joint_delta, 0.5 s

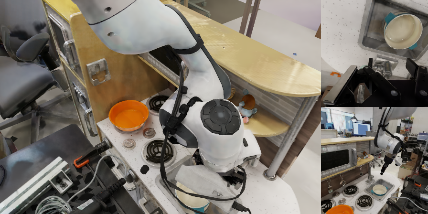R joints 20 45 -28 -118 84 157 -97, 571 -120 135, 27 8 -96, -31 95 -1, 70. Camera 211 -333 777, 43 58 -69, 81 -59 0

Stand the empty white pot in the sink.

R502495498497497497505500
